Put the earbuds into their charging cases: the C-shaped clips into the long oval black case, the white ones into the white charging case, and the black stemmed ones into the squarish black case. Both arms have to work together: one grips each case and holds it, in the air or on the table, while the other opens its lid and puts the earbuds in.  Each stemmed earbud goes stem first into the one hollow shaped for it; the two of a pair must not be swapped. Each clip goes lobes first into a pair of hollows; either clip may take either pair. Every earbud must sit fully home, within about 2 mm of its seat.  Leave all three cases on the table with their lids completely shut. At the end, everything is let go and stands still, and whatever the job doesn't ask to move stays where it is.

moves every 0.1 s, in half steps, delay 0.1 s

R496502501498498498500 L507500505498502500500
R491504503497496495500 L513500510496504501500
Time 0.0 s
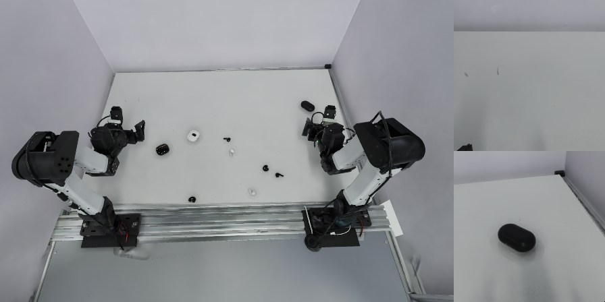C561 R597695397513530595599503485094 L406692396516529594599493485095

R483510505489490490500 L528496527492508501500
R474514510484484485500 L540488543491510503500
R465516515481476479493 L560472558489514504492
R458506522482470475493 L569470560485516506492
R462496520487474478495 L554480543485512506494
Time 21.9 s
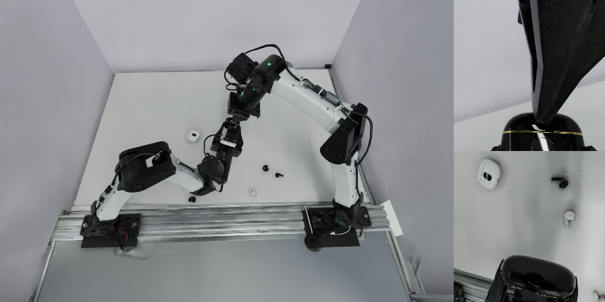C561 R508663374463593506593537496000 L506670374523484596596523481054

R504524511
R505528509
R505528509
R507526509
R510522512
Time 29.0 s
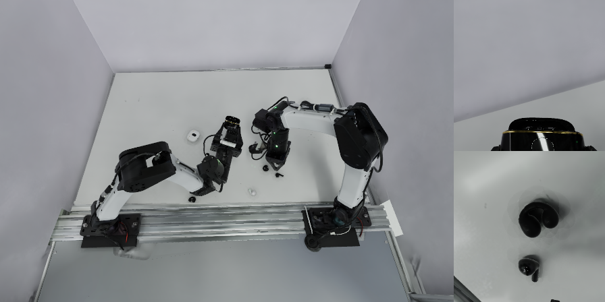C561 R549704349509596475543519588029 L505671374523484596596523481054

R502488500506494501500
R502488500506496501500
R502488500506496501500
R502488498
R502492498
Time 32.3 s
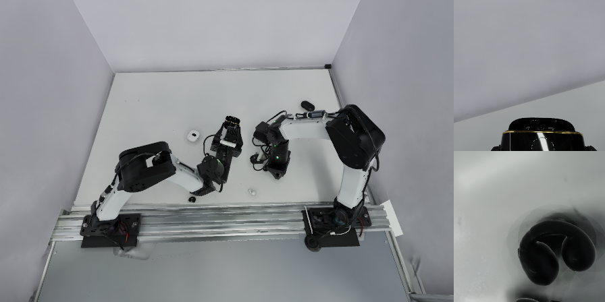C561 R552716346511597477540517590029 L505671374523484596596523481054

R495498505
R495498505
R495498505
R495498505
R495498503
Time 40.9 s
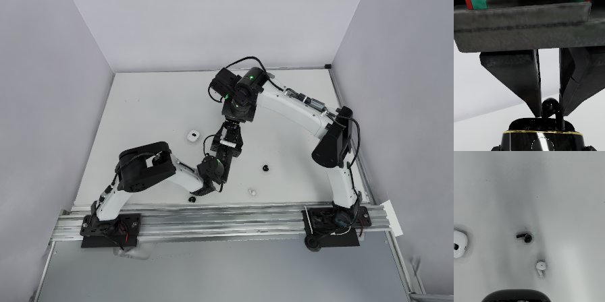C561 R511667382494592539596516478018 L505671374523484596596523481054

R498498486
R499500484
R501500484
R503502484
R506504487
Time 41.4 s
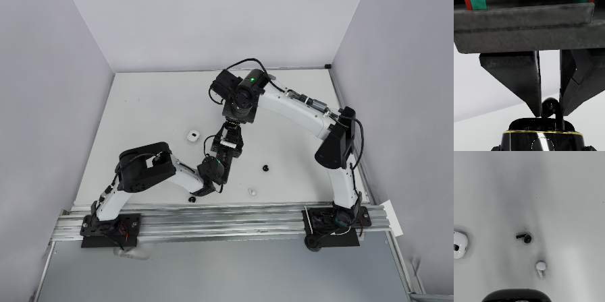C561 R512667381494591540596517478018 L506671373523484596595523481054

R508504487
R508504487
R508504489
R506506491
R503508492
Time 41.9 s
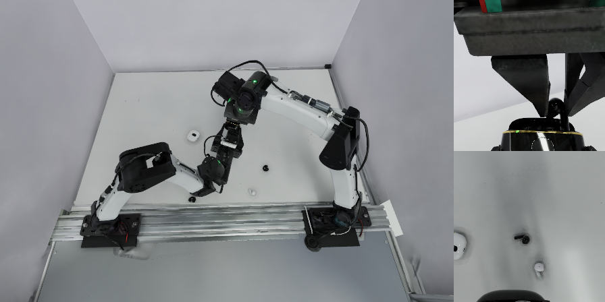C561 R513667380493591542596518478018 L506671373524484596595523480054

R501508492
R500510490
R498506486
R497504481
R497502479
R496500477496496499490
R496500475496496499490
R494500475494496499490
R492502476494496499490
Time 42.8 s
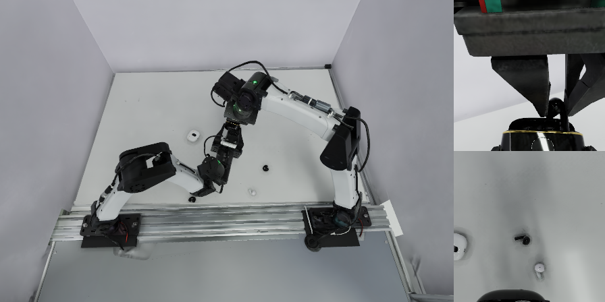C561 R513667380493590542596518478018 L506671373524484596595523480054

R492504476494496501490
R488506476494496501490
R487510478494496501490
R488510476492496501490
R487510478492494501490
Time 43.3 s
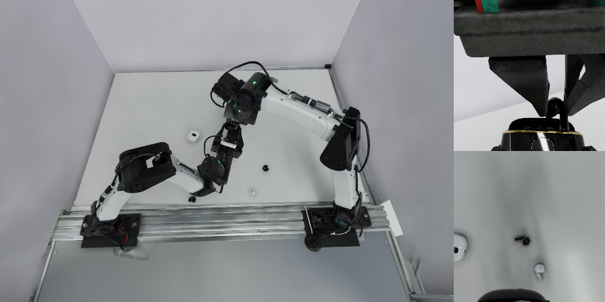C561 R512667380494590543596518477018 L506671373524484596595523480054

R487510478492494501490
R488510476492494501490
R488510476492494501490
R487510478492494501490
R487510478492494501490
R489510480492496501490
R491510480492496501490
R489508482494496501490
R489508482494496501490
R490508484494496501490
R490508484494496501490
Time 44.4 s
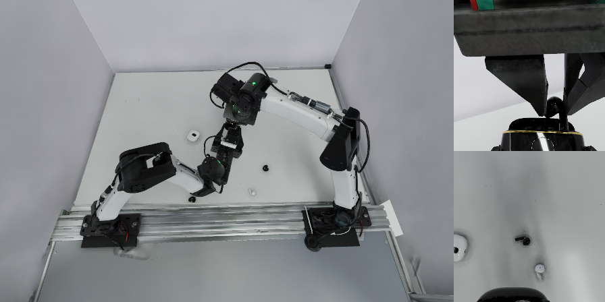C561 R512667379493590543596518478018 L506671373523484596595523481054

R495508491
R502506502 L504496501
R502506502 L504496501
R502506502 L504496501
R502506502 L504496501
R502504502 L502496500
R502504502 L502496500
R502504502 L502496500
R502504502 L502496500
R502504502 L502498500
R502504502 L502498500
R502504502 L502496500
R502504502 L502496498
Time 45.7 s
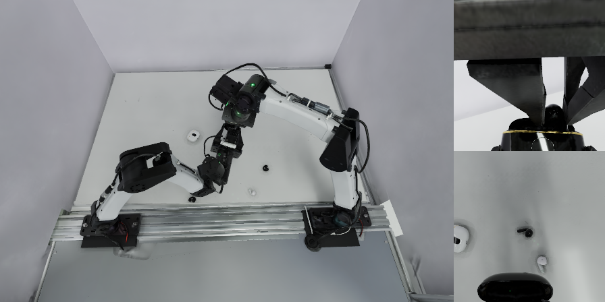C561 R511668378492591541596518479018 L506671373523484596596523481054

L502496500
hold
L502496500
L502496498
L502496498
L500496498
R501498504 L500496498
R503494507 L500496498
R502488512 L500496498
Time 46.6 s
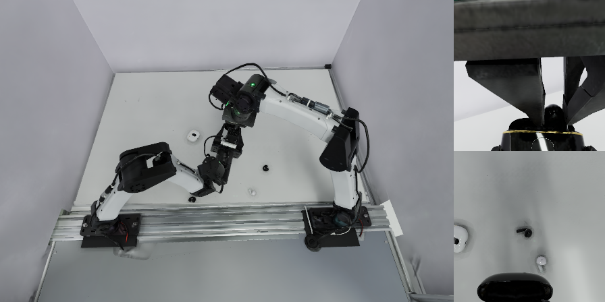C561 R511668378493591541596517479018 L506671373523484596595524481054

R503480517 L500496498
R506474525 L500496498
R509470532 L500496498
R511470534506502501490
R512470538510502502490
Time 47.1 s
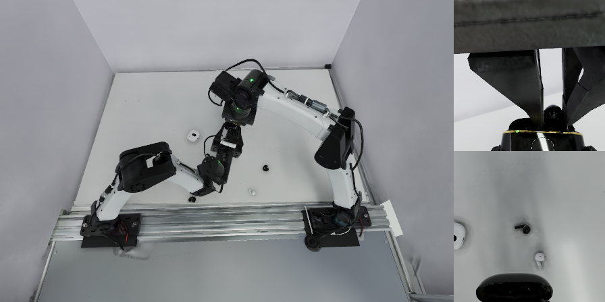C561 R511667378493593535596516478018 L506671374523484596595523481054

R513468543512504500490 L503500496
R513468543516504501490 L503502496
R511468544516504501490 L503502496
R513468545518504501490 L503502496
R511468544518504501490
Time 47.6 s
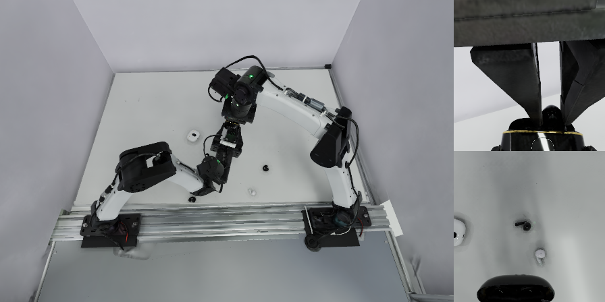C561 R510667379492594532597515479018 L506671374523483596596522481054

R513468543520504501490
R513468543520504501490
R513468543520506501490
R513468543522506500490
R512468540520506501490
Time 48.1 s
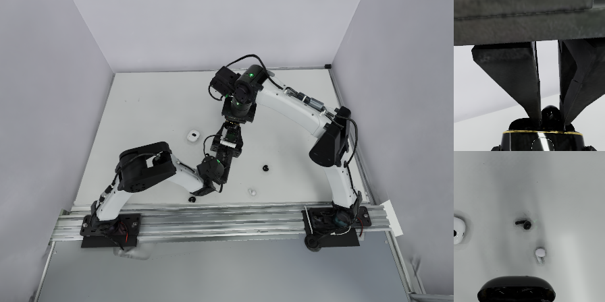C561 R510667379492595531597515479018 L506670374523483596596522481054

R510470536520506499490 L498504502
R511472532518506499490 L498504502
R512478524515504496490 L496506501
R514486514511504496490 L496506499
R511490508507502497490 L496506499
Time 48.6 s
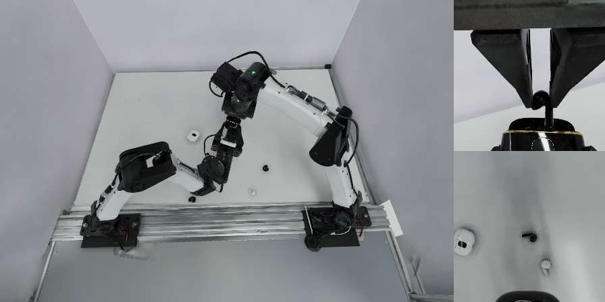C561 R511664384491592538596518479018 L506670374523483596596522481054

R508494501 L496506499
R507496497 L496506501
R505498495 L496506501
R505498495 L496506501
R505498495 L496506499
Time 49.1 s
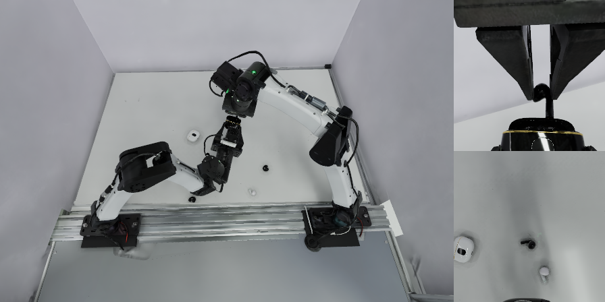C561 R511664385493591540596517479017 L506670374523483596596522481054

R503498494 L496504499
R501496496 L496504499
L496504501
L496504499
L498502500
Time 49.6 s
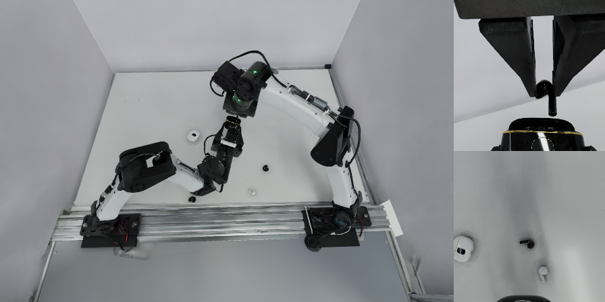C561 R512664384492591540596517479017 L506671374523483596596523481054

hold
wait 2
R497506491
R494510487500502498490
R491512482
R487510482
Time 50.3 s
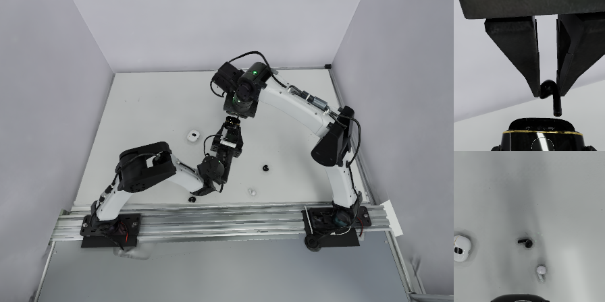C561 R512665384493592539596516479017 L506671374523484596596523481054

R489508482
R487506482
R488502486
R488500488504504503490
R491502491504504503490
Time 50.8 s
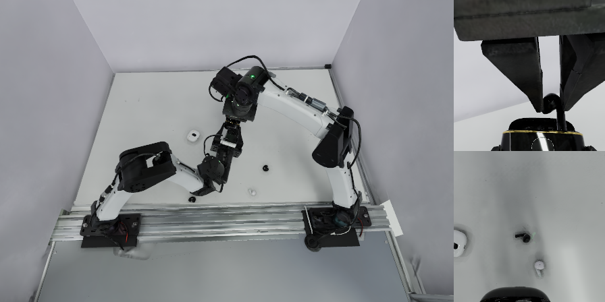C561 R511666381494592538597515479017 L506671374523484596596523481054

R492504489
R494504487
R494502487
R498502489506502501490
R499502492506504501490
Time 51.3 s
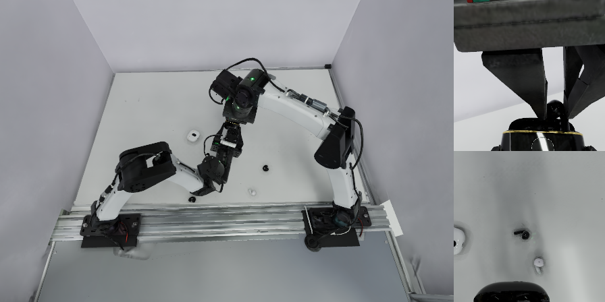C561 R512668380494592538596515479017 L506671374523484596595523481054

R503502496506504501490
R504504499
R505506497
R507506497
R506508499
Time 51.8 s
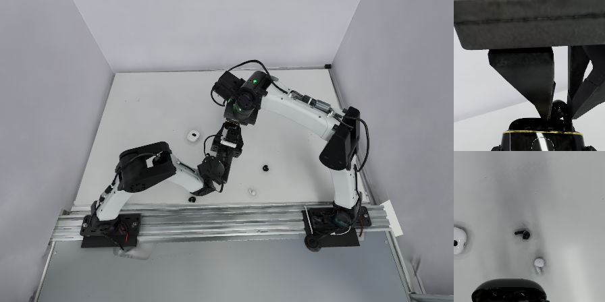C561 R512667379492591540596518479017 L506671374523484596595523481054

R506510501
R502512498
R500512498
R499508492
R498504488
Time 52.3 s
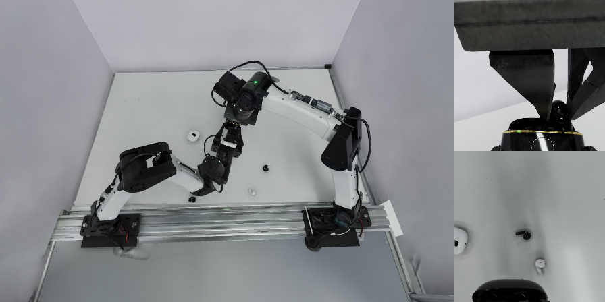C561 R512668379492591540596518479017 L506671374523484596595523481054

R498504486
R500502486
R499502484
R499502484
R498504488
R498506489
R497508491
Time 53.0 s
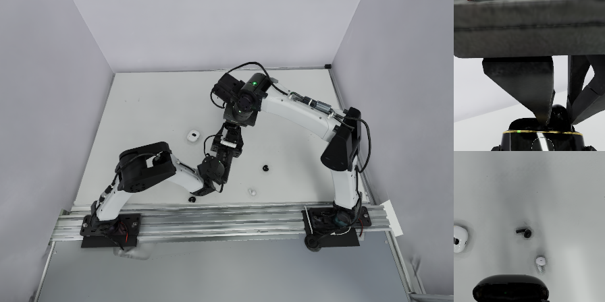C561 R512668378492591540596518479017 L506671374523484596595523481054

R495510493
R495510493
R495510493
R495510493
R495510493
R497510493
R498510498
R498510500
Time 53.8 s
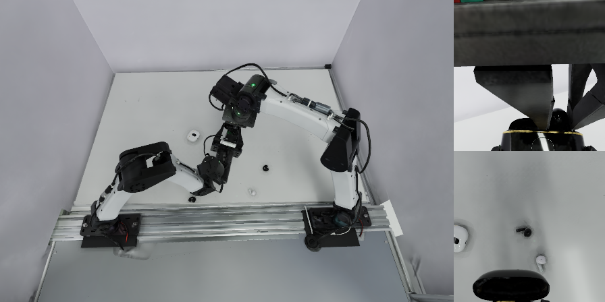C561 R511667377493591541596518478017 L506670374523484596596522481054

R498510502
R498510502
R500506502
R500504502
R500504502
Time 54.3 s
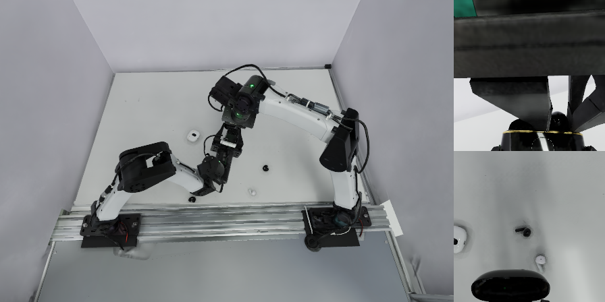C561 R511668377494591541596517477017 L506671374523484596596523481054

R500504502
hold
hold
hold
R500502500498498500514
R500502500498498500506
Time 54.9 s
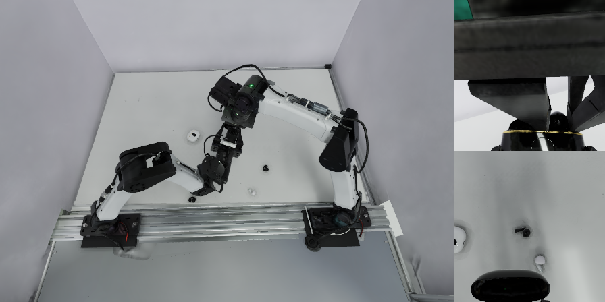C561 R511668377494591541596517477018 L506671374523484596595523481054

hold
R497500495
R497498495
R497498495
R499498496
R502494502
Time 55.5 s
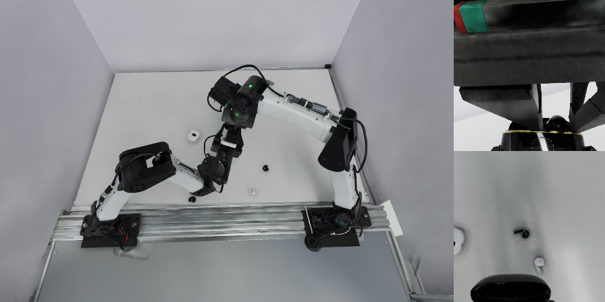C561 R511669378495591541596516478023 L506671374523484596595523481054

R507490509498500502500
R508488515
R513488522
R516488529
R518488529
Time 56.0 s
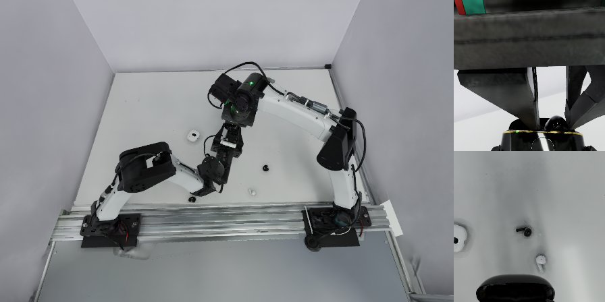C561 R511668379493592539596516478023 L506670374523484596596522481054

R515488523
R512492516
R508492511
R509494509
R509494509504502501477
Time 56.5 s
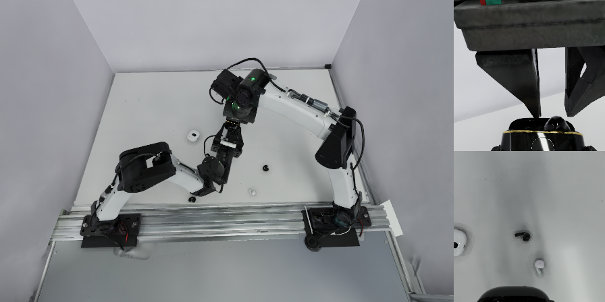C561 R512667380494592539596516479023 L506670374523484596596522481054

R509494509504502501477
R509494509504502501489
R507494507
R505494505
R501494504
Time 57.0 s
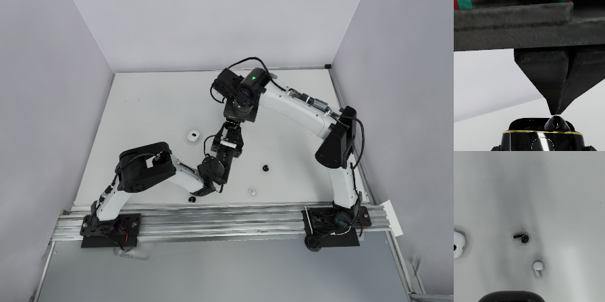C561 R513667381494592539596516478000 L506670374523484596596522481054

R498496498
R497496493
R495498491
R494494487
R492492485
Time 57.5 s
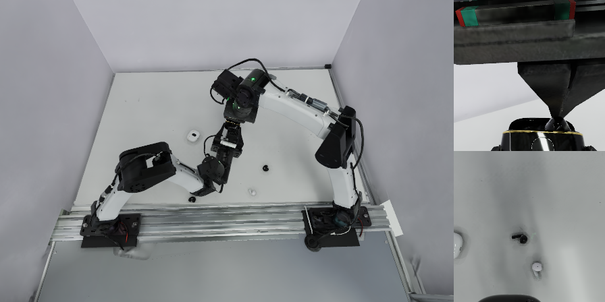C561 R513668381495592539596515478000 L506670374523484596596522481054

R495492483
R493492479
R491488478
R491488478
R493490481
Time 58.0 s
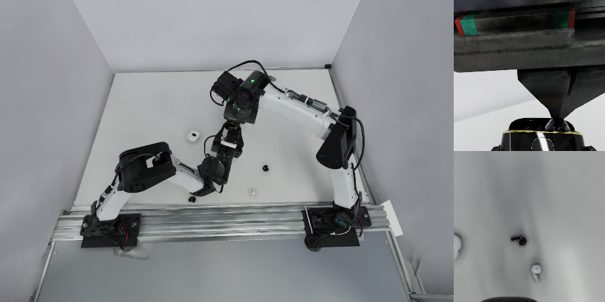C561 R513669381495591540597515478000 L506671373523484596595523481054

R495490483
R495488483
R495490483
R494490485
R498494489
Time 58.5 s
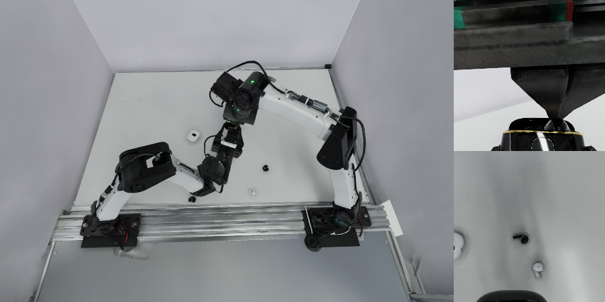C561 R512668380494591541596516478000 L506671373523484596595523481054

R499498494
hold
hold
hold
hold
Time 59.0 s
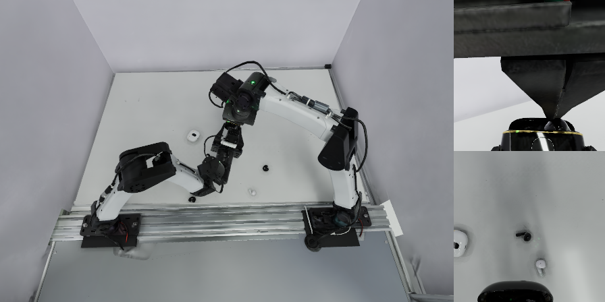C561 R512667379494591541596517478000 L506671373523484596595523481054

hold
R504500503
R505498507
R507492509 L498500502500502500490
R507484509 L498498502502506500490
R510474504498498502500 L501498496502514500490
R508466501498494502500 L502496490504524501490
R508470499497486504514 L501498482502534502490
R511476498497478506506 L500496476502544500490
R517490495498464510505 L501496466500550500490
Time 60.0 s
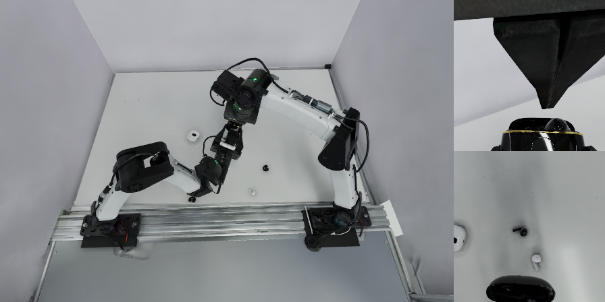C561 R513664377493592539597515481009 L507670371536483592592525468054

R525504496500456512500 L505500458498554502490
R522516500503448519505 L504508450494556501490
R509518506508444524505 L503514446491556503490
R502524502512440526505 L498520449489550504490
R498524500516438527500 L497524453489544504490
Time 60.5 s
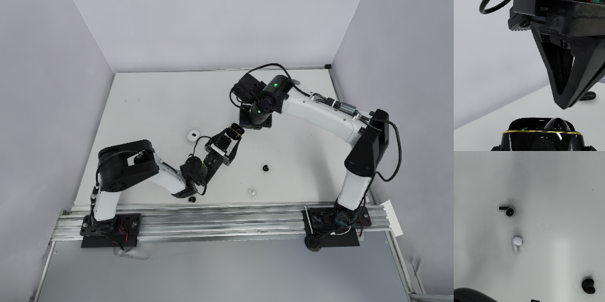C561 R523670372481593531598518504006 L507669363563485576577524441054

R498524498520438527505 L496524463491534505490
R499522496524440530500 L495524471491526505490
R496522497527440531505 L493520483493516503490
R492524501530440529500 L491516492493508503490
R475522516532440529505 L490512498
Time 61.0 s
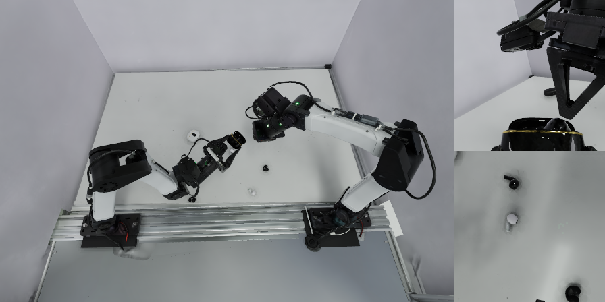C561 R529679365463589526589527535013 L508671357574487566567523429054

R463524530534440530500 L488512502
R445526550536440528505 L485512504
R438530561538440528500 L485512504
R432536570538442526500 L487510504
R436546571539442524500 L493506505
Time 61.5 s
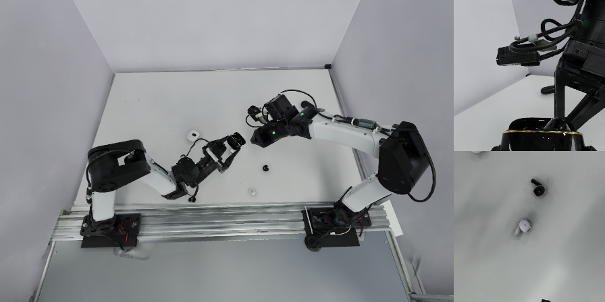C561 R524687370445581523571529564018 L507672358575489566566523428054

R445548566541444525505 L498504502
R449544563543444525505
R456542558545446525506
R461538554547448526500
R469524542539460522500
